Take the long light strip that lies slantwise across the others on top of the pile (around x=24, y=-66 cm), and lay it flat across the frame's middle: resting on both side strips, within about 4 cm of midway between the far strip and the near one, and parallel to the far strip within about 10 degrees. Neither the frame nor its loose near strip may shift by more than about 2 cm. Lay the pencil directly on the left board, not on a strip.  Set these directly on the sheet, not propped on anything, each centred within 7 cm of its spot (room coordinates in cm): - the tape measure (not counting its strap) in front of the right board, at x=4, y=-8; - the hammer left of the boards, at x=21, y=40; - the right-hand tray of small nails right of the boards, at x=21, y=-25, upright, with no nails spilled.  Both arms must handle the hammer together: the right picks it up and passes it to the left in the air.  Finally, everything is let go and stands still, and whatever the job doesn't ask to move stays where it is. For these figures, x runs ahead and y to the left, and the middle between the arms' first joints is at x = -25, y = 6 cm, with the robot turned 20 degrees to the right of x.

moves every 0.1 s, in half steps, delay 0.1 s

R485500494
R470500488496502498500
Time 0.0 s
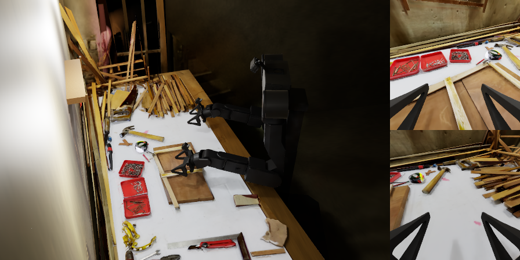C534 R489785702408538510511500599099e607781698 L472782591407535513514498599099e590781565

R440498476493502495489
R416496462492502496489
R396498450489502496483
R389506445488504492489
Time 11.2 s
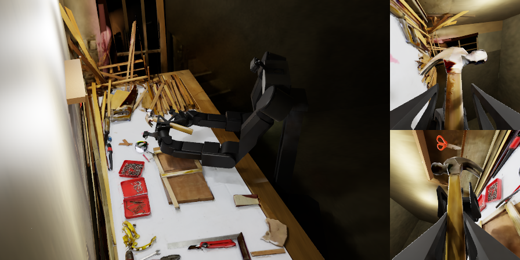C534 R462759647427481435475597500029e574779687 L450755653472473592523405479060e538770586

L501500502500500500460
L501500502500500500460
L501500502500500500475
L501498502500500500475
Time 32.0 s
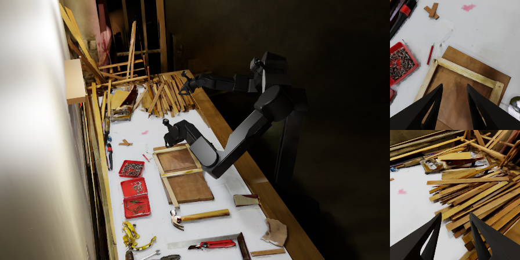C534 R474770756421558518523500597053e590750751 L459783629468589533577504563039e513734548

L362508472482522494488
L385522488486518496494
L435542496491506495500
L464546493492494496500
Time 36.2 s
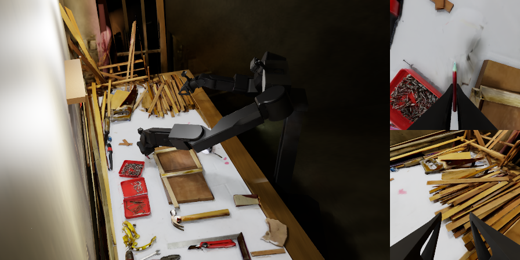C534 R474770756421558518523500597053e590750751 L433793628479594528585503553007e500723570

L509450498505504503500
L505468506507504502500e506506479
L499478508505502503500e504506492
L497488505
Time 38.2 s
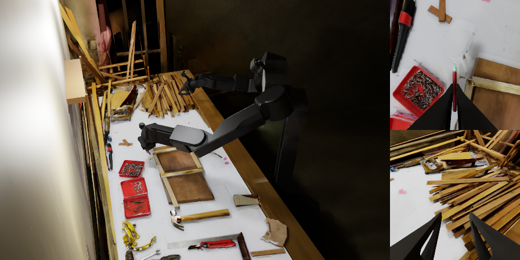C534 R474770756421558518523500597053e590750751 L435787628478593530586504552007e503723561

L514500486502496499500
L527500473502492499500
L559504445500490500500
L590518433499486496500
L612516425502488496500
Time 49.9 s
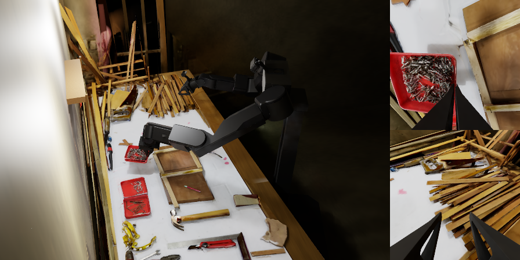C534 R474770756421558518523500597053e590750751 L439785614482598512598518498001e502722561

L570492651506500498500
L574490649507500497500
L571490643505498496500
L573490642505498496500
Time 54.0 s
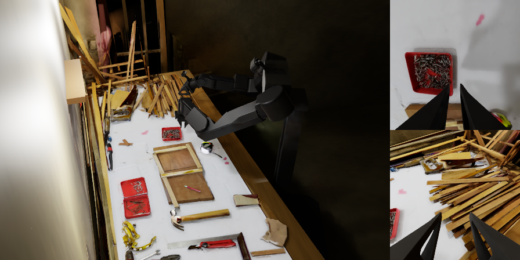C534 R474770756421558518523500597053e590750751 L479786685487598512598511516019e507735601

L491440402521470514500e482504366
L490462372520464522500
R489500493506494498494 L512474365527462517500
R483500488515488496494 L524486367528460513500
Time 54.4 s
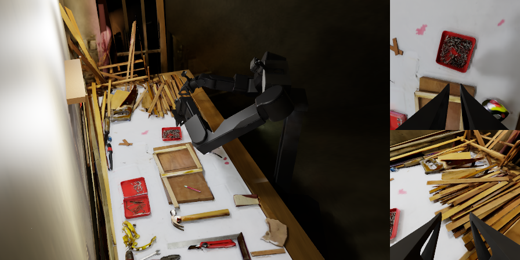C534 R474770755420558518521499598052e589749751 L475777666473594520589517542019e506736580

R465500482531476493490 L524478370530462515500e551532359
R457502481540468489493 L511468368528458519500e553516365
R450506479543464486490 L514470361521460519500
R448506477548462487494 L527480368523464515500
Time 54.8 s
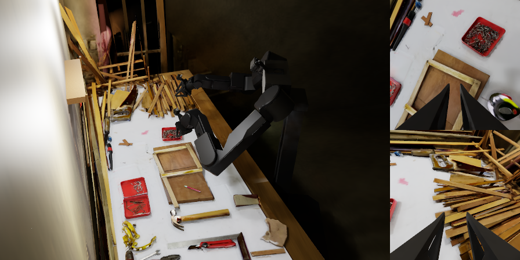C534 R467770749420558514500476597039e582745753 L476774639455586525568515572019e517744553

R452514479547464485492 L533484366520466515500
R454516478546464486495 L531482360517464515500
R455518482548464487495 L535480359514464517500
R455522480547462485500 L541482357511466517500
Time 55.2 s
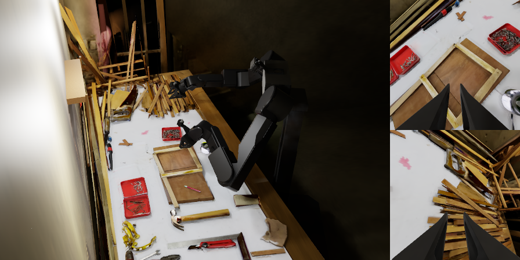C534 R457771742421560512470445578030e570737755 L481772612439576521544510589019e535747532

R456526477544462485500 L549484353508468514500
R456528471544464485500 L552482348506468513500
R457532463544462485500 L556482350504468515500
R456532458543460486500 L556484350503470513500
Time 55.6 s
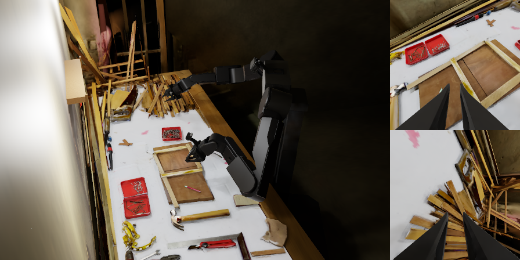C534 R447776737424565511443427537028e556729752 L491770578425566506515507599019e559740511

R445540473537468488500 L556484352503470513500
R435550483528476490500 L554478346500468516500e625418438
R448552493515490493500 L551480353503468513500e633422455
R464544503505500496500 L552480351503466513500
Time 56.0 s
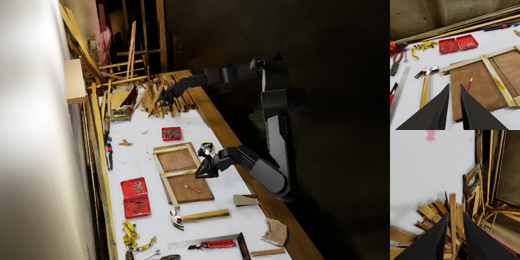C534 R437782732425566509435425510028e544725747 L501769552420559493494503600019e580727499

R484526513 L539474366500472516500
R494510512 L533478381498476514500
R496498501 L523490410500478510500
R495498497 L521500434500482503500
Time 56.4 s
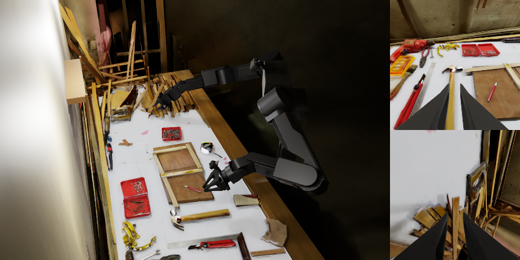C534 R435787734427567510434426510028e540725742 L509766526417551477474500596019e604717497

R497500497 L506498472501494502500
R498502494 L502496486e515506506
R499502496 L501500494e509508505
L499498493
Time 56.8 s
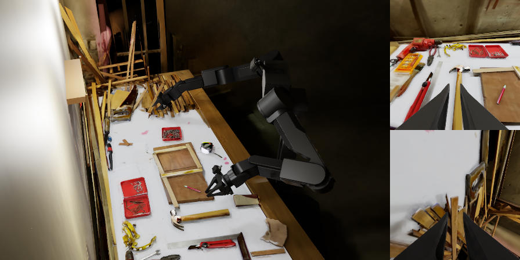C534 R434787733426567510434426509028e540725742 L511766523417550476472499596019e609717498

L496496495
L495496497
L496496498
L497498500
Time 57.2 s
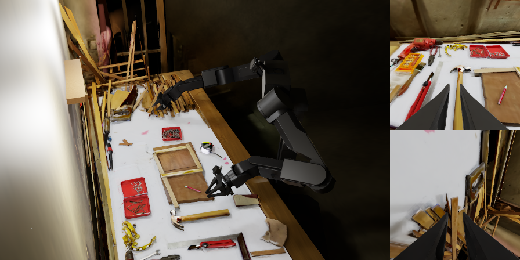C534 R434787733426567510434426509028e539725741 L510766523417550475471500596019e610717499

hold
R492506496499504496500
R485514491498506491500
R483512488498504494500
R487512493
R494514505
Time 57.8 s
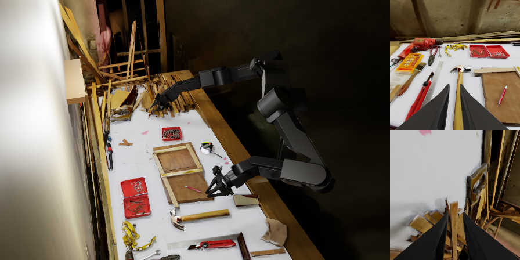C534 R431788731429569511432428511028e535725738 L510766523417550475471500596019e610717499

R494514512
R491510505
R487510500
R489510499
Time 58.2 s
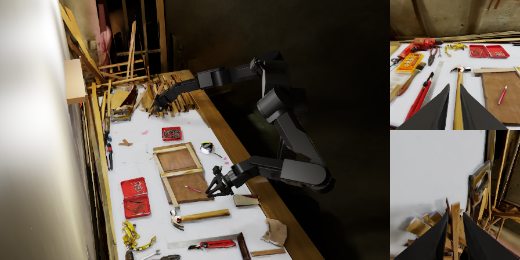C534 R430791733429570512431428511028e533724735 L510766523417550475471499596019e610717499

R491512502
R490512503
R490512503
R488512502
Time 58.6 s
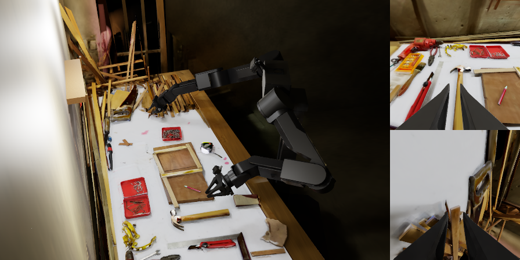C534 R428793733429570512431428511028e530724731 L510766523417550475471499596019e610717499

R490512503
R491512505
R492510506
R494510505
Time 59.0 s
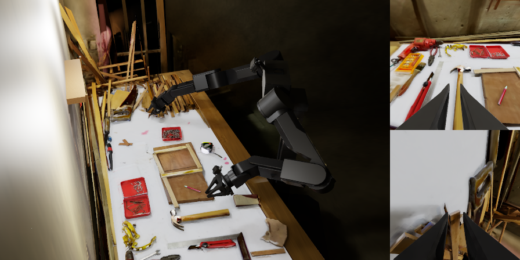C534 R426795733429570511431428511028e527724727 L510766523417550475471499596019e610717499

R494510505
R497506503
hold
R500500500500500500471
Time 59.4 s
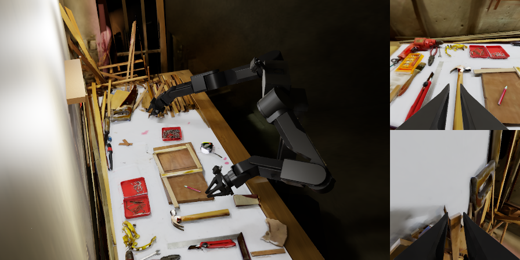C534 R424796733429570512431428511028e525723724 L510766523417550475471499596019e610717499

R500500500500500500471
R501500502500502500480
R500500500500500500480
R499500498498500501480
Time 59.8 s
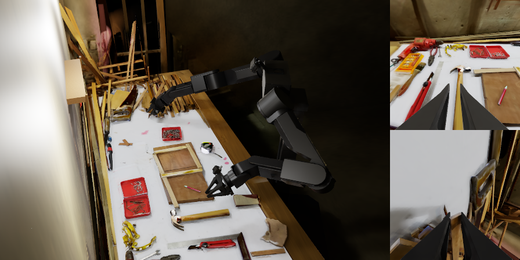C534 R425796733429570512431428511020e525723724 L510766523417550475471499596019e610717499

R504492499
R510484497
R509476485
R514482489
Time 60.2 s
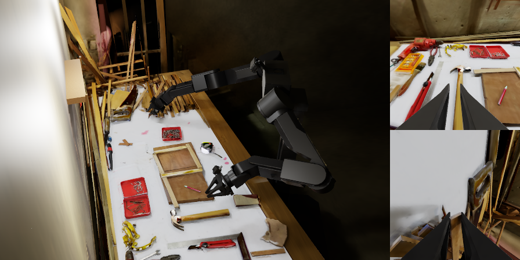C534 R425793732429569514431428511020e527723727 L510766523417550475471499596019e610717499

R515486470
R510486451
R504488451496496501490
R504490461
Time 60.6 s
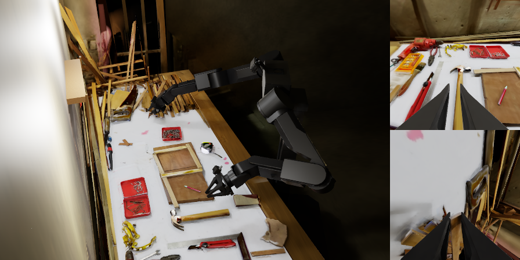C534 R426790726429570513431428511020e529724730 L510766523417550475471499596019e610717499

R505496481
R505502491
R507506502
R507506502
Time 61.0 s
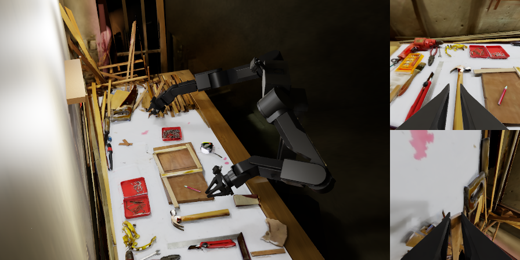C534 R426788723429569513432428510020e530724731 L510766523417550475471499596019e610717499

R507506502
R507506502
R507504505
R504502505
hold
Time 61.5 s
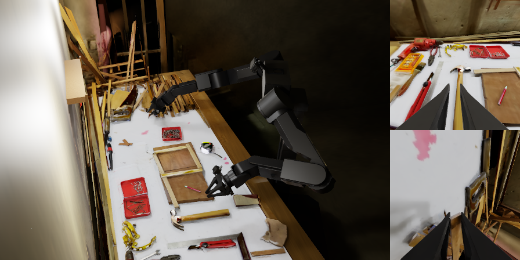C534 R427789724429570512431428511020e530725731 L510766523417550475471499596019e610717499

hold
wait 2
R504488486
R511476473500496500490
R519460441500490503490
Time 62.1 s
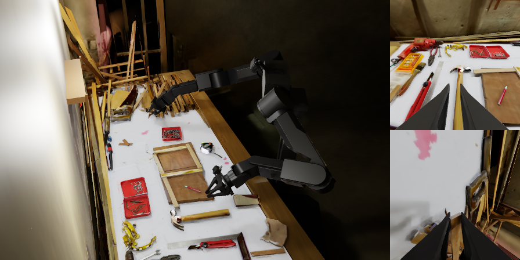C534 R428788722430570512431429511020e532725732 L510766523417550475471499596019e610717499

R525450423500490503490
R530458394497484503490
R530464381498482504490
R538480369497482503490
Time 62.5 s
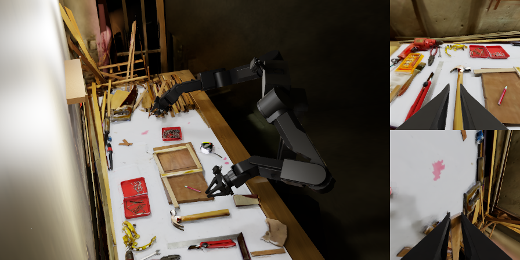C534 R435780706429570509430429507020e535728735 L510766523417550475471499596019e610717499

R542492361497480503490
R542498351497478503490
R543498337496478501490
R545496336496478501490
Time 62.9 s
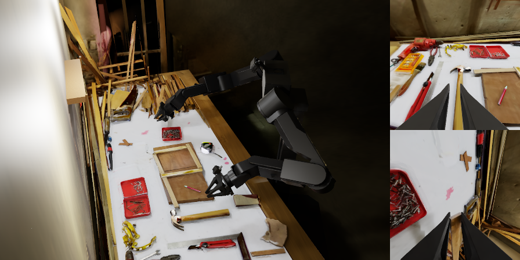C534 R443780683428570503430428501020e536734731 L510766523417550475471499596019e610717499

R548500343497478500490e488544440
R550502349497480500490e490546436
R549500350497480503490
R548496356498480504490
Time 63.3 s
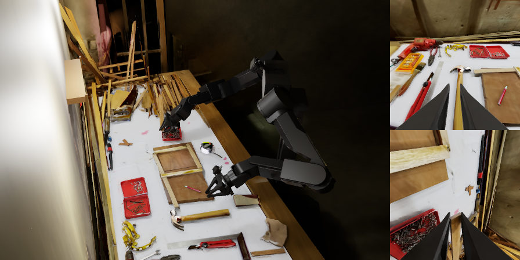C534 R453781656429570493430429494020e534742720 L510766523417550475471499596019e610717499

R551498359500482503490
R558504356500482500490
R560504354498480501490
R558500358498480501490
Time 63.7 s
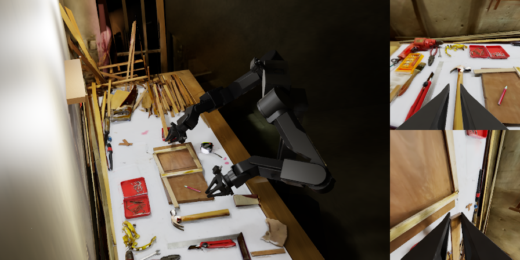C534 R463782631430570486431429486020e532747707 L510766523417550475471499596019e610717499

R560504364500482503490
R562504363500482503490
R565508363500482500490
R558508368500484500490
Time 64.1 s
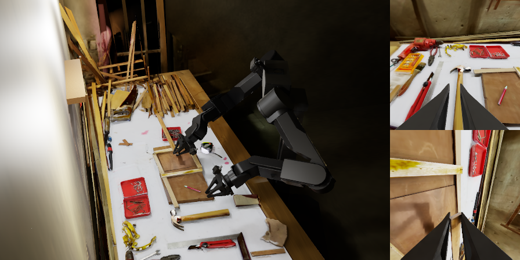C534 R474782609432570478433428480020e531751693 L510766523417550475471499596019e610717499

R555512376502486499490
R538538416503490500490
R521560450
R507568489507500499490
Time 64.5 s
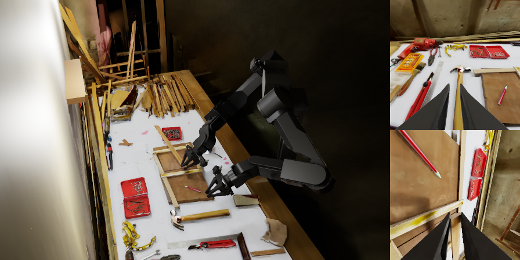C534 R484786587433568470436427475020e532753678 L510766523417550475471499596019e610717499

R501558502506500498490
R497534500
R496526501
R499518498
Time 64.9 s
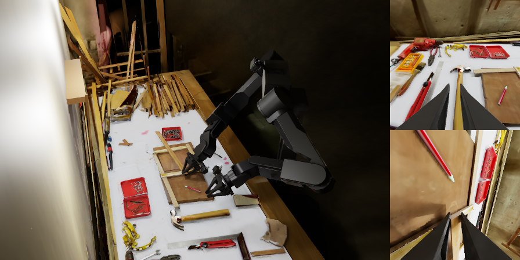C534 R484794587434570471435428475020e533754676 L510766523417550475471499596019e610717499

R499512498
R499506498e493492495
R499506498
R500504497
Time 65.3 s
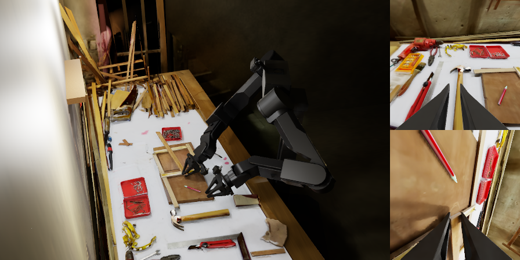C534 R484795587434570472435428475020e533754676 L510766523417550475471499596019e610717499

R494500499
R494500499
R496500498
hold
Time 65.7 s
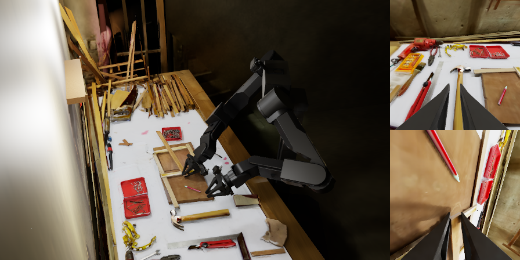C534 R484796588434570473435429474020e533754676 L510766523417550475471499596019e610717499

R500496497
R502496496
R502496496
R502498496
R502496496498500501514
R500496497500500500513
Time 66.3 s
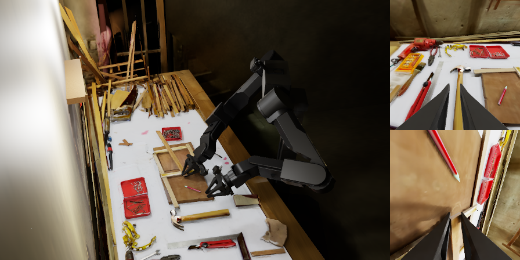C534 R484796588434570473435429474020e533754676 L510766523417550475471499596019e610717499

R502498496500500500511
hold
hold
hold
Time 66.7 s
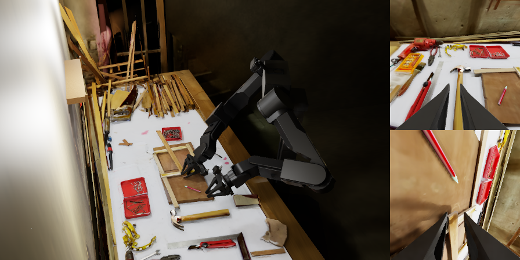C534 R484796587434570472435428474031e532754676 L510766523417550475471499596019e610717499

hold
R511492507
R520482509
R523464515
R518462529
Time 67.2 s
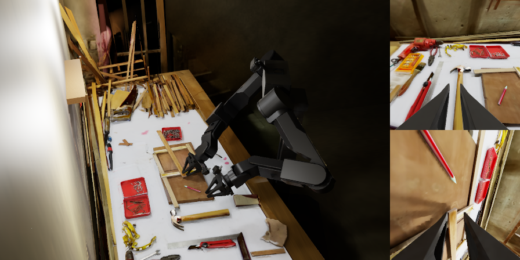C534 R486792587433569473436428473031e532754676 L510766523417550475471499596019e610717499

R496454547
R481442553
R468430556
R465426556e471462554
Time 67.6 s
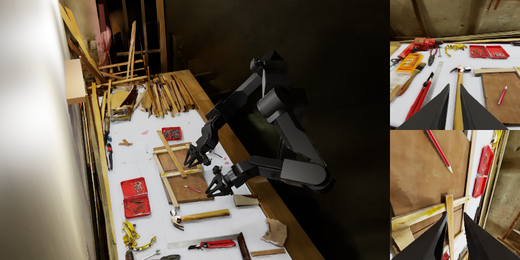C534 R487783594435571473435429473031e531752683 L510766523417550475471499596019e610717499

R475448543e478468543
R478462536
R492484522
R496496514
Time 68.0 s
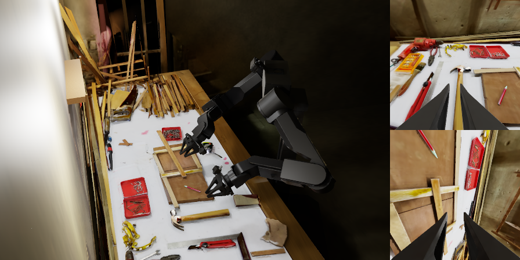C534 R482773600434570472436428473031e527747689 L510766523417550475471499596019e610717499

R496500511
R496498511
R496498511
R496500511
R496500511
R498500507
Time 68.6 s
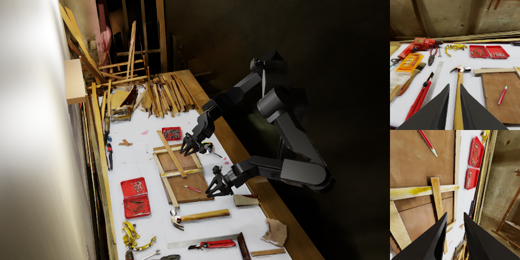C534 R482773601434570473435428474031e527747690 L510766523417550475471499596019e610717499

hold
hold
hold
hold
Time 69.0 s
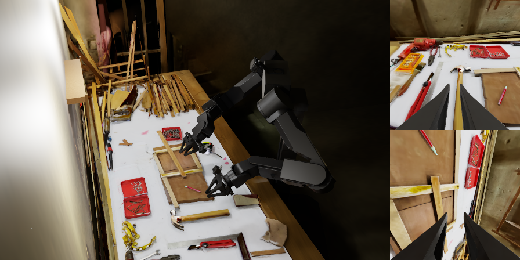C534 R482773602434570473435428474031e527747691 L510766523417550475471499596019e610717499

hold
hold
hold
hold
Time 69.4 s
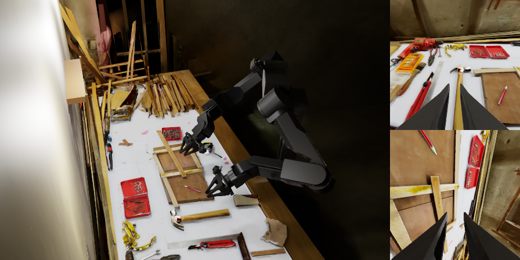C534 R482773602434570473435428474031e527747691 L510766523417550475471499596019e610717499

hold
hold
hold
hold
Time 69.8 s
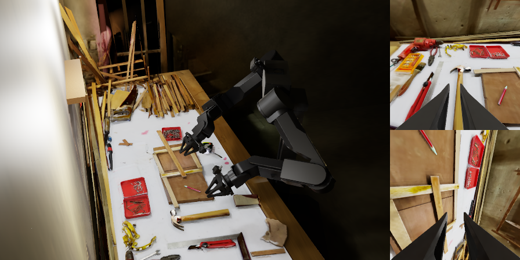C534 R482773602434570473435428474031e527747691 L510766523417550475471499596019e610717499

done
